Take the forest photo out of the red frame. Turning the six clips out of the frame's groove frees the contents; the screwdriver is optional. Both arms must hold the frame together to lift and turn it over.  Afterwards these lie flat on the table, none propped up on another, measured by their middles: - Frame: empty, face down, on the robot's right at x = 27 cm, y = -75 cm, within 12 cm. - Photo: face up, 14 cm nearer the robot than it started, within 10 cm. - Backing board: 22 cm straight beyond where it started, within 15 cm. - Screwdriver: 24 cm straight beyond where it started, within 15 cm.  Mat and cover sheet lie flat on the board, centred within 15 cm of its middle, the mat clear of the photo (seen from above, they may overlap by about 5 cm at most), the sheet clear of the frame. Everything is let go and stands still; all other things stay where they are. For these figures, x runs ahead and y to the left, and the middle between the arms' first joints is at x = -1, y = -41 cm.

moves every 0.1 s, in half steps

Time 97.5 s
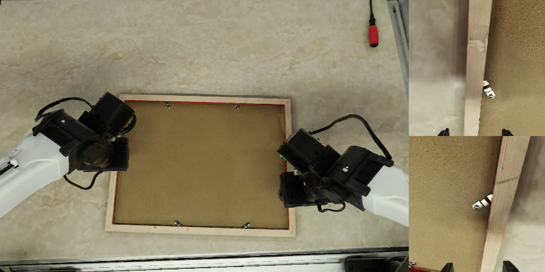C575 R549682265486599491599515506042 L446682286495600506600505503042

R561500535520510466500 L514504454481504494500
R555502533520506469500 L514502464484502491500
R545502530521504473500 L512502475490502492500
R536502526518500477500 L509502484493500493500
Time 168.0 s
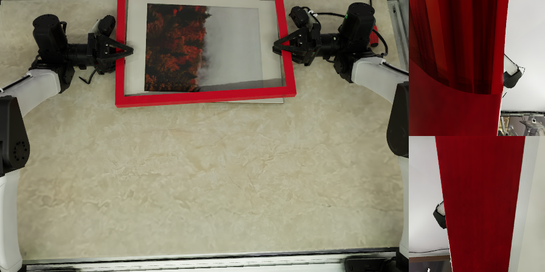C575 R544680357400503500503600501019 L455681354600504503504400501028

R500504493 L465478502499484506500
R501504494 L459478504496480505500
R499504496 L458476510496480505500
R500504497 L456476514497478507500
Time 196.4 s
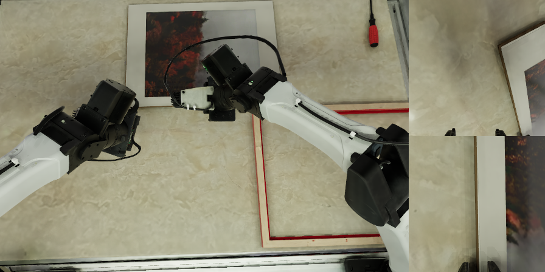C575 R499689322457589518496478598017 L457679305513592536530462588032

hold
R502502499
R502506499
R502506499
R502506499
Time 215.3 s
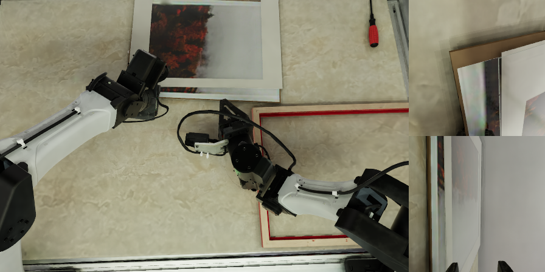C575 R509674316470522593496403522034 L465692330506591542512458590014

L499508498496502498494
L499506498497502500495
L499506498
L498508497
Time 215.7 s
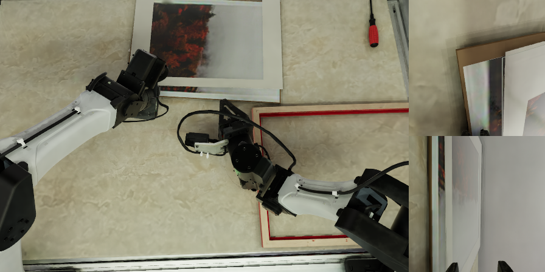C575 R509674316470522593496403522034 L465692330506591542512458590008

L499508496506502498500
L499508496517502496500
L498510494527502496500
L499508496532502497500
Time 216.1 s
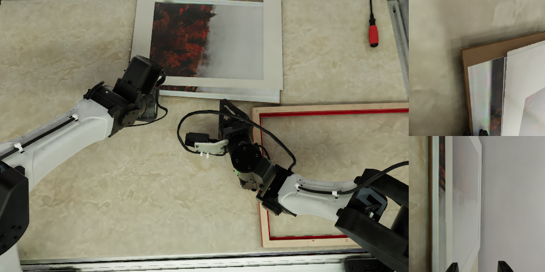C575 R509674316470522593496403522034 L465692331509586551510449585007

L496508498533502499500
L494508499533502499500
L496508498523502501500
L499508496511502502500
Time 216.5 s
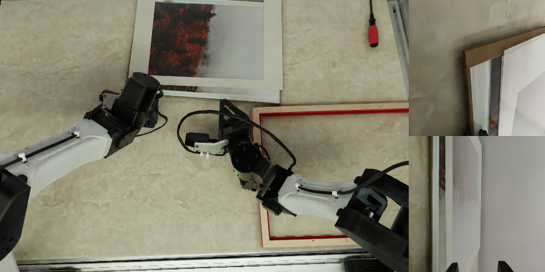C575 R509674316470522593496403522034 L465692331510576564509435576006

L498508494
L497508492
L496510491
L498510490498504504500
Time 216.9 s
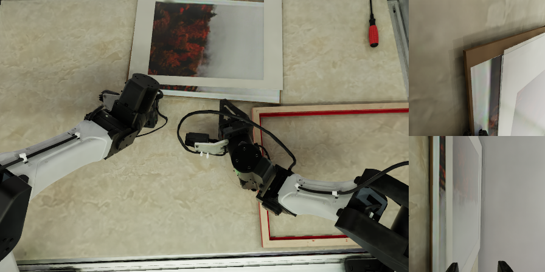C575 R509674316470522593496403522034 L465692331510575565509434575006

L498510490498504504500
L496510491
L497508492
L497508492494502502500
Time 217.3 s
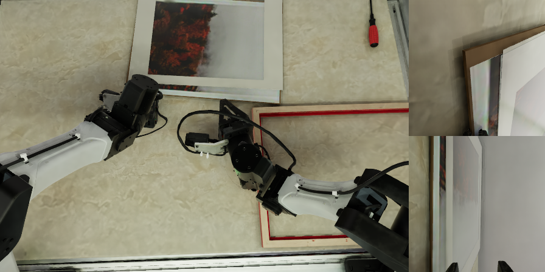C575 R509674316470522593496403522034 L465692331510574566510433574006

L499508491494500502500
L500502497497500502500
L505496504
L502498506485500503500
L500498507472500505500
L503500505463500506500
L502502503456500504500
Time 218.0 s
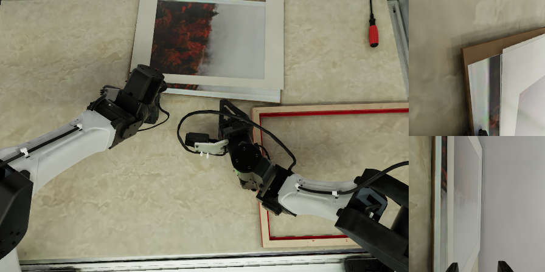C575 R509674316470522593496403522034 L466692333507581558513442580006

L500502497455500502500
L498504494454498500505
L498504490466498500505
L498504490477496499500
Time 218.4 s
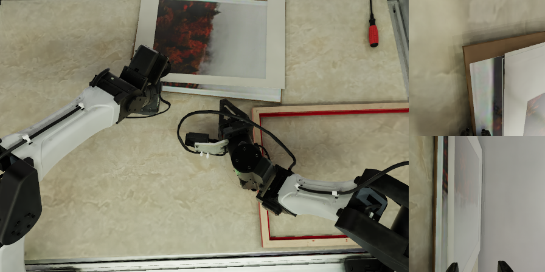C575 R509674316470522593496403522034 L466692333505590543516457589010

L490516482483496500500
L487526475481496501500
L483536468480496502500
L483536468480496502500
L479542463476496504500
L477546460475496506500
L475552457473496507500
L472556453471496508500
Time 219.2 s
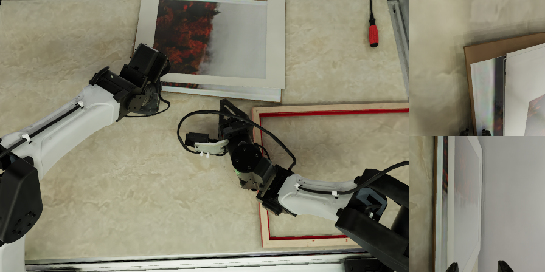C575 R509674316470522593496403522034 L466692333506591542516458589011

L471560452470496509500
L471564447467496508500
L468566444467496508500
L469566446467496508500
L469566446468496510500
L469566446468496510500
L469566446468496510500
L469566446468496510500
L469566446468496510500
L469566446468496510500
L469566446468496510500
L469566446468496510500
L469566446468496510500
L469566446468496510500
L469566446468496510500
L469566446468496510500
L470564453470494509500
L471564459471494508500
L473562465474494508500
L474562469476494507500
L475560471476494507500
L477560477480494507500
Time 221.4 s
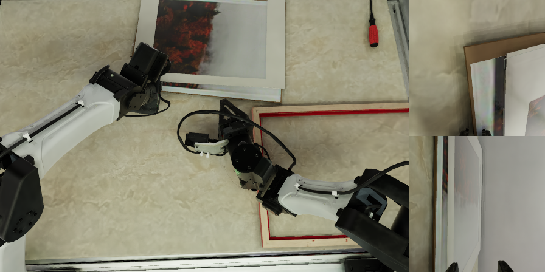C575 R509674316470522593496403522034 L466692333505591541516459590011

L477558482482494505500
L479558483482494505500
L479558483482494505500
L479558483482494505500
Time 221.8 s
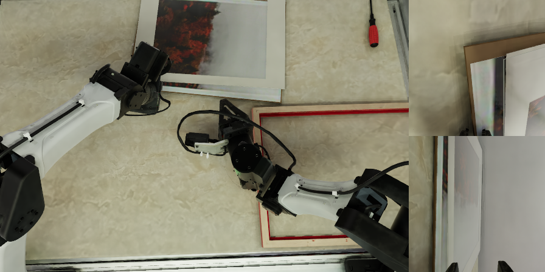C575 R509674316470522593496403522034 L466692333505591540516460590011

L477558482483494504500
L479558483483494504500
L479558483483494504500
L479558483483494504500
L479558483483494504500
L479558483483494504500
L484544487488494501506
L490528492493494500506
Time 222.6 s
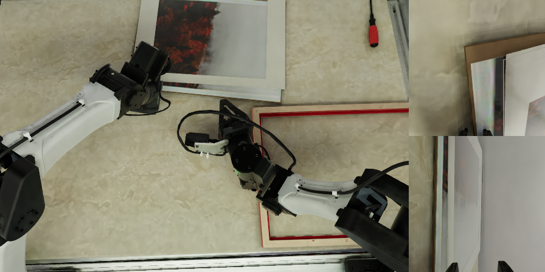C575 R510674316470522593496403522034 L466692333505591540516459590014

L496514498496494498505
L500502500499496496500
L500502497499496496500
L499504498499496496500
L501504502499496496500
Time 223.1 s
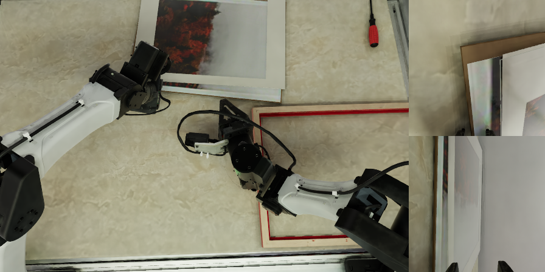C575 R510674316470522593496403522034 L466692334505591541516459590017

L501504504498496497500
L500504507498496497500
L501506512498496497500
L501506512498496497500
L501506512499496496500
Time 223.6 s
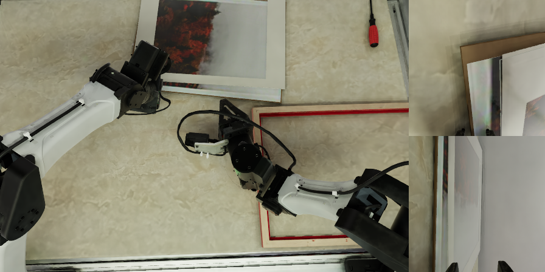C575 R510674316470522593496403522034 L466692334505591541516459590017

L501504512499496496500
L501504512499496496500
L501506512499496496500
L501504512499496496500
L501504512499496496500
L501504512499496496500
L501504516499496496500
L502502520499496496500
L501502519499496496500
L501502519501496494500
